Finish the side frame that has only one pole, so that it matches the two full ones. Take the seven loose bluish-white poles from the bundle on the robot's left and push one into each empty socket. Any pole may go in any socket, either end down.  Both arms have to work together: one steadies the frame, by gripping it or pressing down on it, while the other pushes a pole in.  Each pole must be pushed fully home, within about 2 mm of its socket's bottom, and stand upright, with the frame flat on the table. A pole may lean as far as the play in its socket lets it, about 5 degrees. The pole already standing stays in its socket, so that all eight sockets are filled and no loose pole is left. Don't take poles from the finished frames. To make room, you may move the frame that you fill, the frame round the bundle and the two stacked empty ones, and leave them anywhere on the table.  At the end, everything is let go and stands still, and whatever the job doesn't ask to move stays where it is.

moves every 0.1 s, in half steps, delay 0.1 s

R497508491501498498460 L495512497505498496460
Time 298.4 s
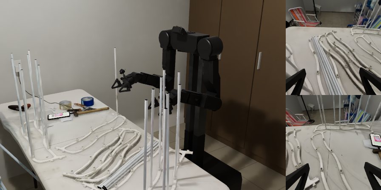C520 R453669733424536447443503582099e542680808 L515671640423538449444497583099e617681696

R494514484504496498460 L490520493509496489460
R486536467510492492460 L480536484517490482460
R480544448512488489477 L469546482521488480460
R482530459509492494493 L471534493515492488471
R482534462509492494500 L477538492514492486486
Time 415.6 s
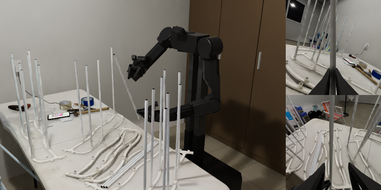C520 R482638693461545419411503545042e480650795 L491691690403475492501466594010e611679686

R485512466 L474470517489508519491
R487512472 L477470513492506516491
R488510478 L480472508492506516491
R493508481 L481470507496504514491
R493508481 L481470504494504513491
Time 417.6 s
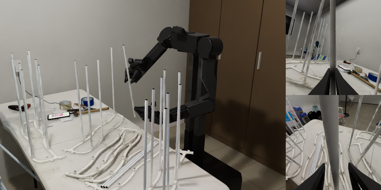C520 R478640683462545419411504545042e481651789 L486688696409459502512476596010e602679684

hold
R502500497501500503460
R504500493503498507460
R506504494503498502473
R502504497502498501491
R504506498503498499491
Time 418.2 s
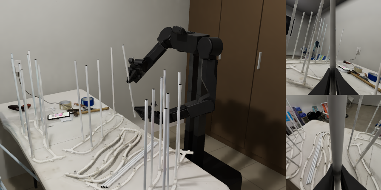C520 R477640683460544419411502545010e481651788 L486688696409459502512477596010e602679684

R502504497503498499491
R502502497
R502504497
R504504498
R503504499
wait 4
L500498500500500500514
L498498499500500500514
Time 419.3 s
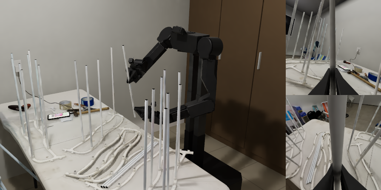C520 R478640682461545420410501544010e480651788 L486688696409459502512477596010e602679684

L500498500500500500512
R493490500
R493492500
R494494501
R494496501 L502502501
R496496502 L506504502
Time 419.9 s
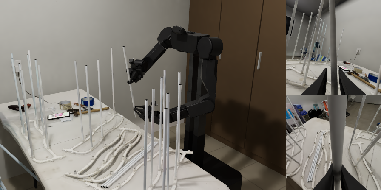C520 R479641682462546420410502543010e480651788 L486687696409459502513477597022e602679684

R497496501 L510506499
R497496501 L521516504499500497500
R494498501499502502491 L533530508497500493500
R467500514492512504491 L520546523487500479500
R438502524487522506491 L502556537480502469500
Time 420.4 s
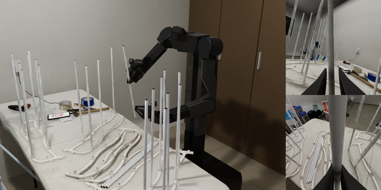C520 R477640682460543419411501545010e480651788 L488689698408461502512479597022e603679684

R451514523494518501491 L497528529490502483500
R450520524497516501491 L491518528492502487500
R440506525489520505491 L485530533486500481500
R430512533491524503491 L483528544486502481500
R430520533493524503491 L477524549489502481500
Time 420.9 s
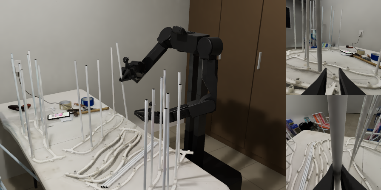C520 R464639687446532422419504558010e482653792 L486699703402481507508491599022e604679685

R429516530491524503491 L475524548487502479500
R432514529491524503491e519520511 L475520544488502482500
R428518521496522499491e514514500 L477520542488504482500
R427522511499522494491 L473522540486502481500
R427518501497520493491 L470520538485502483500
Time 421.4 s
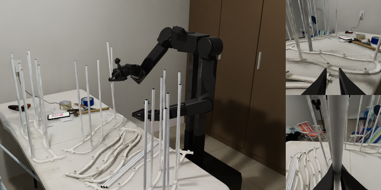C520 R446641694430525433432506573010e485656795 L481706712400501509509502600022e600680689

R428512493499518494491 L469520542488502482500
R422508491501518491491 L473526540486502481500
R421508488501518491491 L474528538486502481500
R446506490500512493491 L481520528490502486500
R446512490500512493491 L478518529490502486500
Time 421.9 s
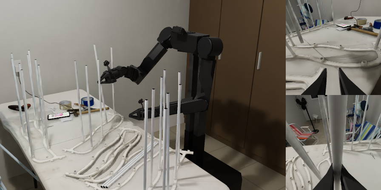C520 R429644693422529444444509583010e483654789 L476712719402519508511512599022e593680693

R437512489501514491491 L478524529487502484500
R424512488501516488491 L473526540486502481500
R445504492500512493491 L479516532492502487500
R448510492503512492491 L479518532492502487500
R440516486504514491491 L479530527486502481500e452490504
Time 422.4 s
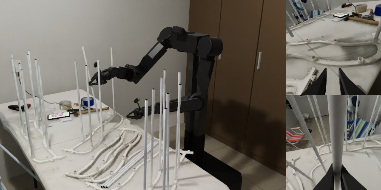C520 R416646692418533453454511588010e480650782 L472716725405531507513519597022e587680696

R425512483502516489491 L473530537485502480500e441486509
R449506490500510493491 L477514530491504489500
R457518481508508488491 L484514528494502491500
R460524466513504485491 L491522521492502487500
R457518457513504485491 L488520521492502487500
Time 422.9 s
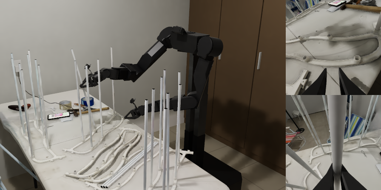C520 R401650689417541463464510593010e477643772 L469722730411545503517527595022e578678698

R475508473508502491491 L484504516494502494500
R483524486509500489491 L488500511e474490495
R485532490509500489491 L494502506e479492488
R486526488508502491491e500482471 L498506503
R496510492 L501510496
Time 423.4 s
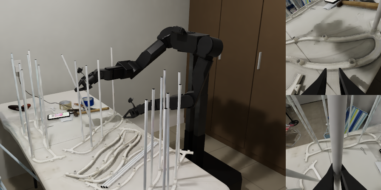C520 R395655685420551468466506594010e474635764 L466722734412547503519529594022e574676698

R500506500 L503512495
R499508509 L503508495
R501510510
R500514514 Le487494487
R501516517 Le486492486
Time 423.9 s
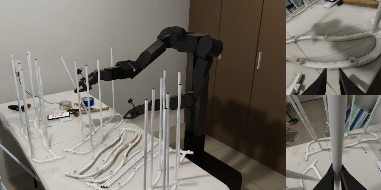C520 R395657685421553468466506594010e475635762 L467723734413548503518528594022e573676698

R498510513 L498500496494504501500
R499506509 L503506488
R499502504 L504506491
R499502504 L502504497
R499502504
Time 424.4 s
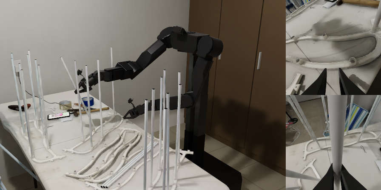C520 R395658686421553468466505594010e475636764 L466723733413548503519529594022e572675696

R499502504
R499502504
R499502504
hold
hold
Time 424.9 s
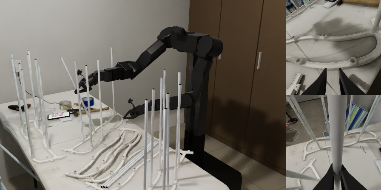C520 R395658687421552468466505594010e475637764 L466723733413548503519529594022e572675696

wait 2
R499504504
R497510508
R495512511
R497512512
R497512512
R497508508
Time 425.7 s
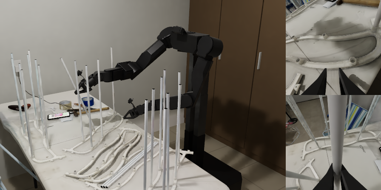C520 R394660689421552468466506594010e475638765 L466723733413548503519529594022e572675696

R498504503
R499502502
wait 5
L494498501506506494500
L487498501512512489500
L474490492516516487500
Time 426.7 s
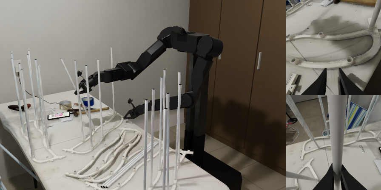C520 R394661689421552468466506594010e475638766 L467724735415552508524525594022e570674695

L467486488520518485500
R499502502 L464484485520520485500
L467494485519520482500
R501506506 L476514482512512486500
R502512508 L484528484506504494500
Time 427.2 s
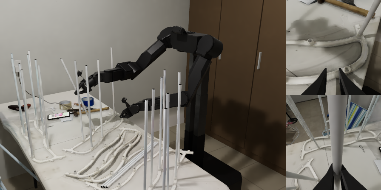C520 R394661690421552468466506594010e475638767 L460722735427560534544503590022e562669687

R501514510 L502536501505502496500
R500510507 L508534510e484492506
R499508504 L508520517502500497500e487494506
R501514503 L510516514496504495500
R496516502501498498491 L511514509
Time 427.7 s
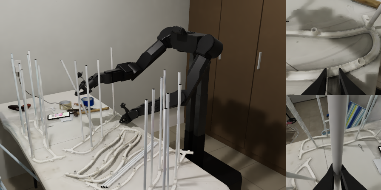C520 R393664692421552468466506594010e476640768 L460729731429561535544500590022e558666685

R491516499 L512516508499500494500
R502512504501502503491 L509514511
R518508505500502507491 L511514512
R551502503498498518491 L509512511
R572500507499498523491 L509512511
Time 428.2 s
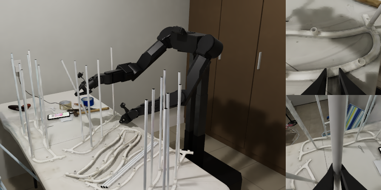C520 R394664693418548468466506594010e477642770 L460729731429562535544500590022e557665685

R570502504499496519491 L508510513
R564508502499496516491 L509512511e494496498
R558512503500496514491 L510512507e495496497
R560514497501496513491 L511510509498506499500
R548516496502496508491 L511510505
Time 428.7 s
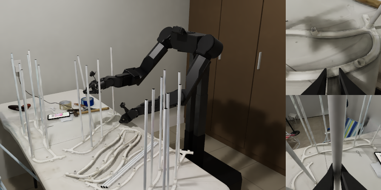C520 R407661695411531467466503594010e484653777 L460729732430562535544500590022e556665685

R542518495503496507491 L512510501
R535520495501498506491 L510510499
R533520493502498504491 L510510499
R529522496503496502491 L512510501
R528522495503496502491 L513510499
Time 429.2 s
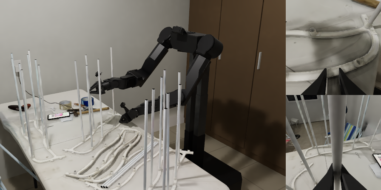C520 R412660697409523466466502594010e487657779 L460729732430562535545500589022e556665685

R524522492 L511510498
R518528491506498499491 L513510499
R512532493505498496491 L511510498
R509532494505498496491 L511510498e498496492
R509532494506498494491 L508510498e497496493
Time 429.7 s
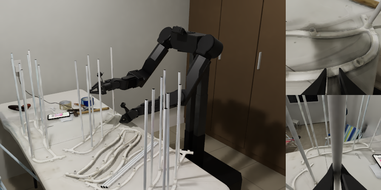C520 R414660697408521466465501594010e488658780 L460729732429561536545500589022e557665684

R509530497506500494491 L508508498495504497500
R509530497505500496491 L507508497
R511530495505498496491 L507508497
R511530495506498494491 L505508496
R509528497505500496491 L505508496
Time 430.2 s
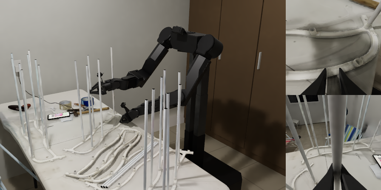C520 R414661697409521466465501594010e488658780 L461729732429561535544499590023e556664684

R508526496505500496491 L507508497
R508526496505500496491 L507508497
R506520499 L505508496
R506520499 L505508496
R506520499 L505508496
R506520499 L505508496
R506520499 L505508496
R506520499 L505508496
R506520499 L505508496
R506520499 L505508496
R506520499 L507508497
R506520499 L505508496
R506520499502500497533 L504506498498502499493
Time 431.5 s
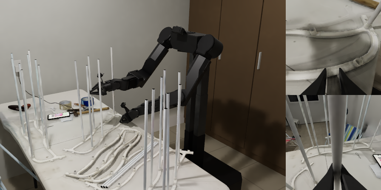C520 R414662696409521466465500594010e488658780 L461729732429561535544499590023e556664684

R506520499502500497533 L504504498498502499493
R513512502502500497526 L494492506499502502495
R513472499496498502507 L487480513501502506500
R528446502493498507500 L488454511
R543442512493498510500 L491430511
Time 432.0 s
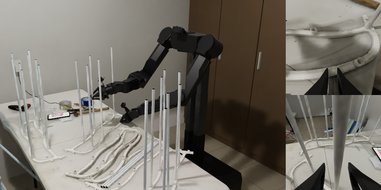C520 R418669697410529467466499594041e490660781 L461729732430562535544499590016e558665683

R550450512494492508500 L500420486507492504500
R544452513496492507500 L500414464510482507500
R526448508496494507500 L494420469511484509500
R524446500496490507500 L497434464513482509500
R526448501496488507500 L498438453516476508500
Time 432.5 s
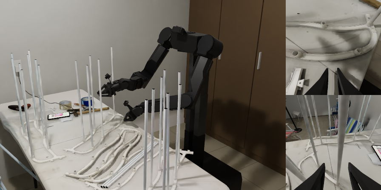C520 R429666699411529464462499593041e492662786 L468724726431566530537496593016e567668677

R525452502496490507500 L501444448513476509500
R526454501497490505500 L506450441511474505500
R530452498497486505500 L505446443513472506500
R525450502496488507500 L497442450513476509500
R525452502497490505500 L501446445513476509500
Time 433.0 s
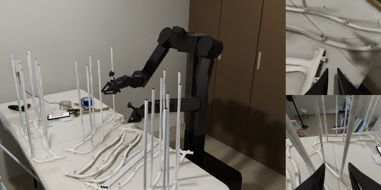C520 R437662699416532456453499588041e491661790 L476720711427566519513486598016e581672673

R529452500498488503500 L502446436512472508500
R527450499495486504500 L501448441510476507500
R525450502494488506500 L501448441512476508500
R529456503496488502500e499498516 L502446436513472506500
R530460498496488502500 L502448439510474507500
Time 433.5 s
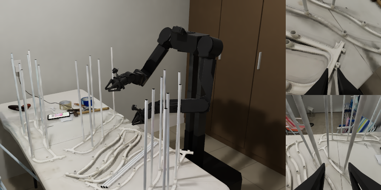C520 R444658698422535448445499583041e490660794 L483718697426567509491478597016e592673672

R528454502495488504500 L502452439511474509500
R524448504495488504500 L505456436512472508500
R523450506494490506500 L505458436510474507500
R528454502495488504500 L506460434510474507500
R534458499496486502500 L505462431510472507500
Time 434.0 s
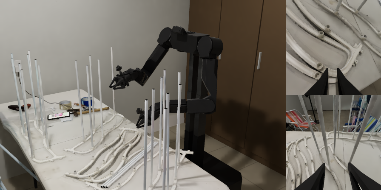C520 R451654698428537442437499578041e490660796 L491716683428569498469471591016e601674671

R529458500496488502500 L503466437508474506500
R529458500496488502500 L506466434508474506500
R532456500496486502500 L508466431510472507500
R528454502495488504500 L507466432507474507500
R528452502495488504500 L507468432508474506500
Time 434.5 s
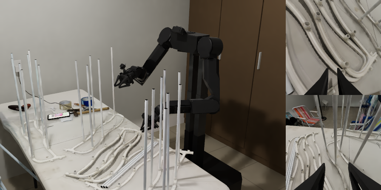C520 R459652697435540436430500571041e489660798 L499717668432572488449465579016e607675672

R531452501495486504500 L507468432511472505500e504504512
R526452501495488504500 L504466433507474507500e502504511
R526452501495488504500 L504468433507472507500
R530450498495486504500 L503470437510472507500
R526448501494488506500 L501468438510472507500
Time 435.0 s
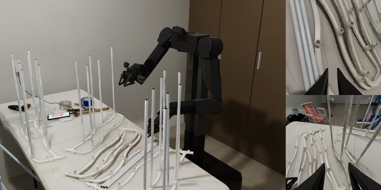C520 R467649697443544431423501564041e489659799 L507717653438576480432462563016e611675673

R530446498493486503500 L505478438508474506500
R534448499496484502500 L506488444506478506500
R523448501494488506500 L501488455503484507500
R523448501492488504500e491492499 L499504473502490504500
R526452501495488504500e492492497 L495512482501494506500
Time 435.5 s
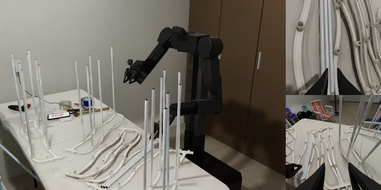C520 R475646697452546425417503555041e487658799 L512718642442578475423459549016e612675673

R523450501492490504500 L496514485501496506500
R520452499492490504500 L493508488501496506500
R517454499492492504500 L487498491501496506500
R514452500492494504500 L484492492500496507500
R514456500492492504500 L480488494500496507500
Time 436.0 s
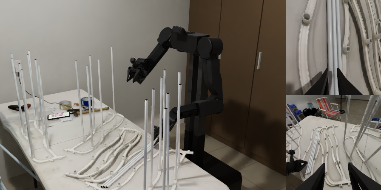C520 R480643697458548423413503550041e487657799 L514724642443578475423459549016e614675674

R515456496491492506500 L481490497501496506500
R513458499492494504500 L478490497500496507500
R514458497492494504500 L477488499500496507500
R511458498492494504500 L478486500500496507500
R507462497492496504500 L477482499500498507500
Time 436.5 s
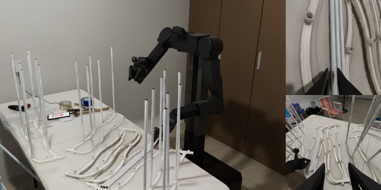C520 R483642697461549422412504547041e486657798 L516726641443578474422460549016e614675674

R502464497491498506500 L475482498502498508500
R502466497491498506500 L473480497502498508500
R504466498491498506500 L476480496501496506500
R504468498492498504500 L476480496500498507500
R501474498494498506500 L474480499500500507500
